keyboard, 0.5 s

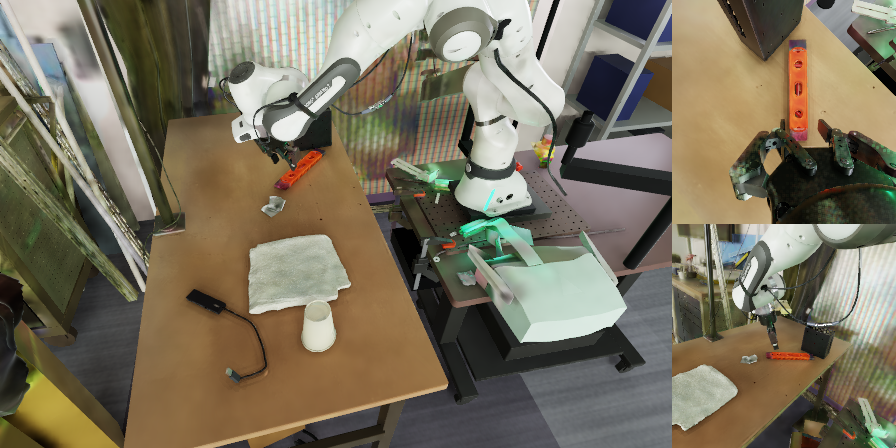R -150 694 997, 17 94 31, 86 0 -50, 60. Camera 764, 0 69 73, 100 0 0

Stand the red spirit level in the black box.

-
